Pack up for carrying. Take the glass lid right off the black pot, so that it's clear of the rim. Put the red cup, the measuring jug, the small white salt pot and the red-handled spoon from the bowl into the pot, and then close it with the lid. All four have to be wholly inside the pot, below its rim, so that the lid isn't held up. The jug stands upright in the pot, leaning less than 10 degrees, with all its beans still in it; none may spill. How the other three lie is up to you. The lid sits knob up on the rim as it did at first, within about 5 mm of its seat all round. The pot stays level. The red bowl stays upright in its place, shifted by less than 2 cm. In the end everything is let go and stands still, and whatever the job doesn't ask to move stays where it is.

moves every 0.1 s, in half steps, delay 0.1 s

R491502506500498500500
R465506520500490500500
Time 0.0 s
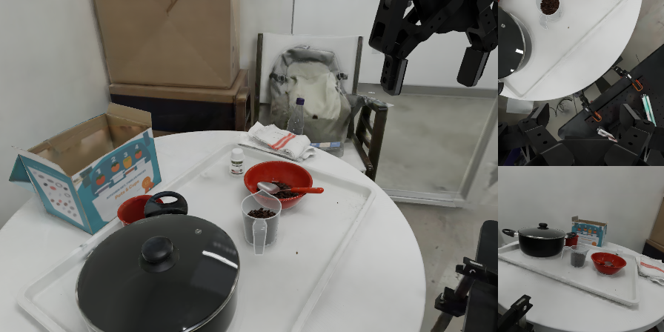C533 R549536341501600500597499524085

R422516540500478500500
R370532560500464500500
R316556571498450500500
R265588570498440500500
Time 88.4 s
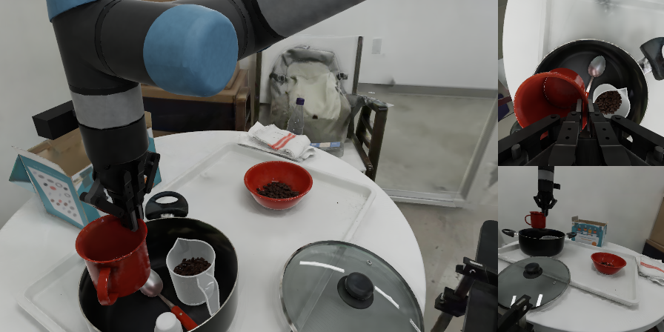C533 R460588345498600498542502591005

R503558504
R505560503
R504556501
R504556501
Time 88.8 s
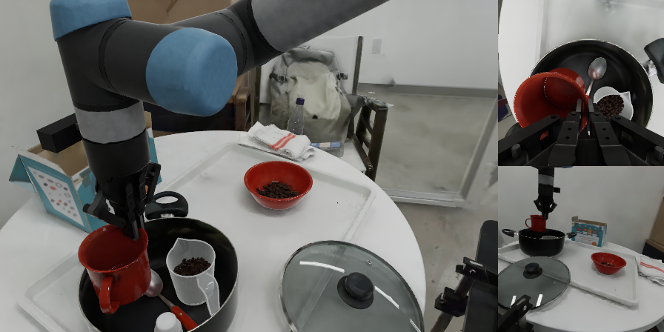C533 R460593346498600498542502591005

R504558501
R504560501
R504562501
R506562501
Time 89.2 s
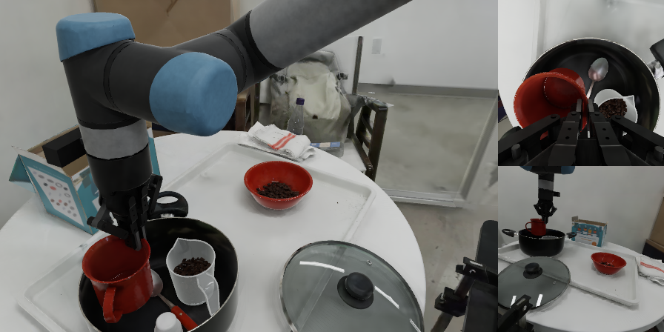C533 R459599346498600499542502591005

R506558501
R506558501
R506558501
R506560501
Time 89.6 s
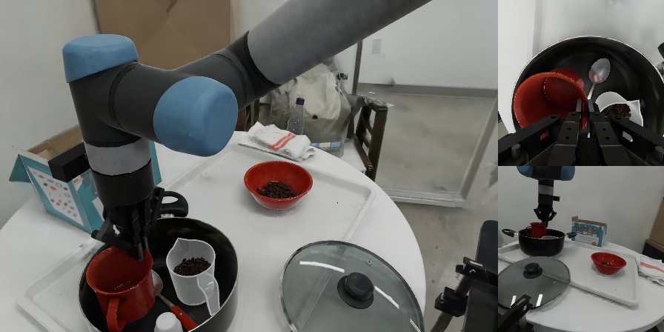C533 R460604346498600499542502591005

R506560501
R506562501
R506556501
R506554501
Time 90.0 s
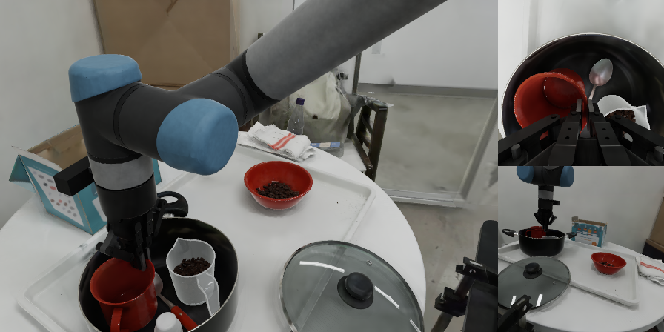C533 R460610346498600499542502591005

R506550501
R506542501
R506534501
R506526501
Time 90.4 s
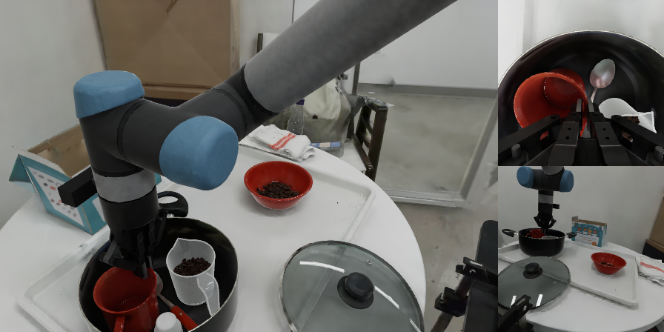C533 R460614346498600499542502591005

R506522501
R506518501498500498518
R504514501498500498518
R504510501498500498518
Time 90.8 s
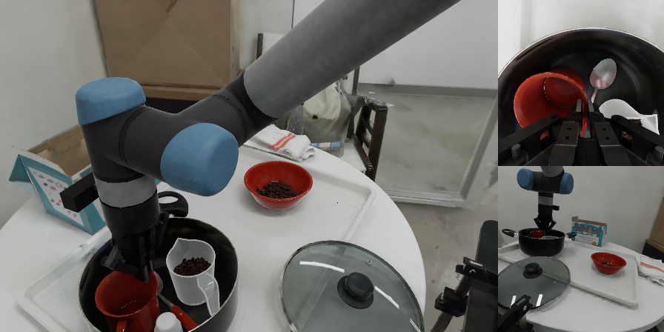C533 R460616346499600498542502591005

R502504502500500498518
R502500502500500498513
hold
R498492502
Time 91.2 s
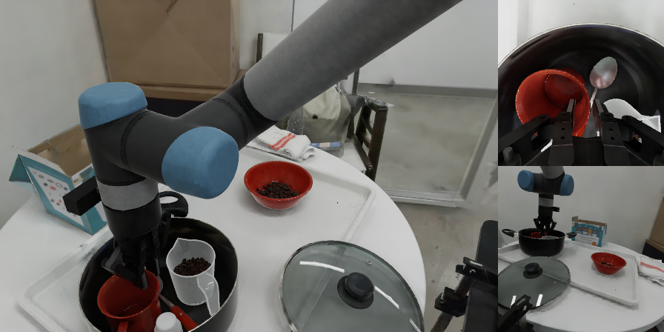C533 R460617346499600497542503591023

R498486502
R498476502
R498464502
R496462503
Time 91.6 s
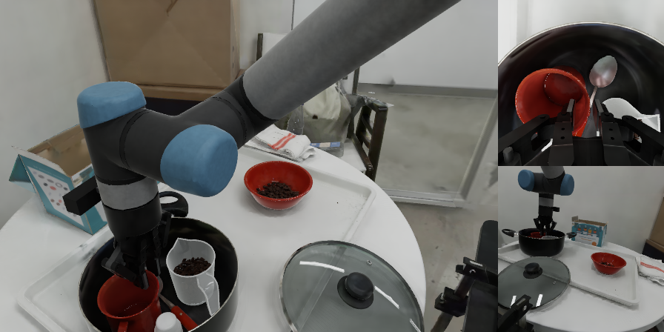C533 R461617346500600497542503591023

R496454503502500502539
R496448503502500502539
R496444503503500504539
R496440503503500504539
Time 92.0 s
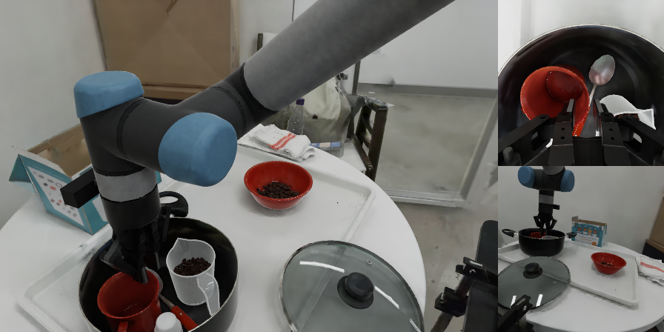C533 R461612346500600497542503591031

R496450503503500504531
R494460503500500502516
R494472503
R494478503
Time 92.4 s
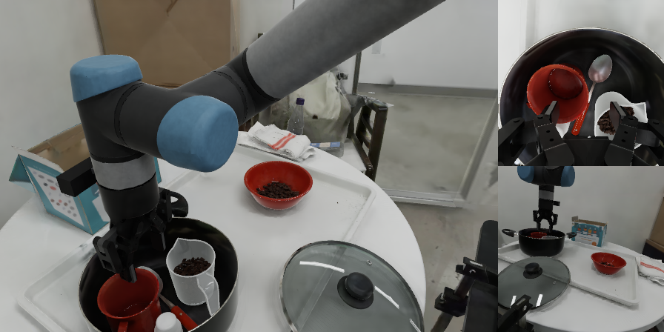C533 R461608346500600497542503591062

R496482501
R496484501
R496486501
R496490501
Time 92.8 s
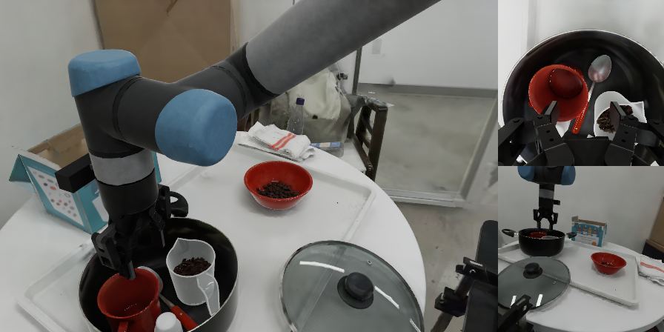C533 R461607346500600497542503591062

R498494500
hold
hold
hold
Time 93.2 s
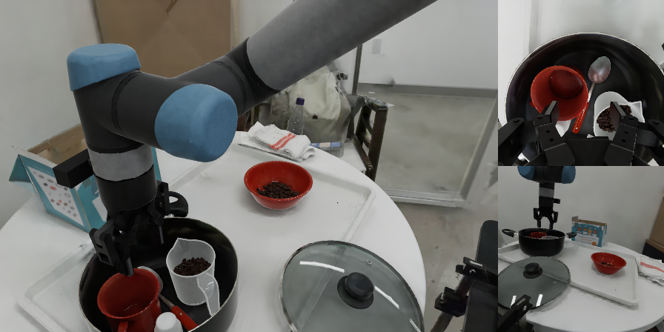C533 R460606346499600497542503591062

hold
R500504500
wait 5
R509502505
R533496514500502502500
R569490532501504504500
R614480549501504508500
R661472561504506509500
